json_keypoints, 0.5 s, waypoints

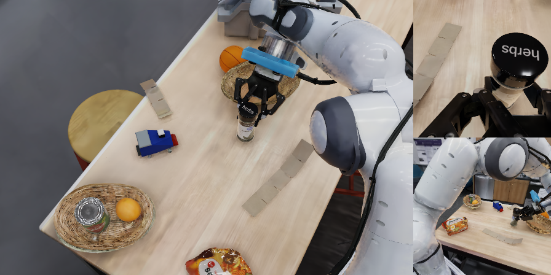R 491 -216 83, -23 73 -64, 95 30 -1, 47. Camera 148 269 997, 36 -35 -87, -70 -72 0
{"arm": {"points": [518.7, -303.6, 159.9, 458.7, -225.9, 83.2, 522.5, -205.8, 82.9]}}

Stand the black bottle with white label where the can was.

{"arm": {"points": [521.1, -302.8, 142.5, 479.0, -217.1, 68.6, 504.4, -208.8, 68.6]}}
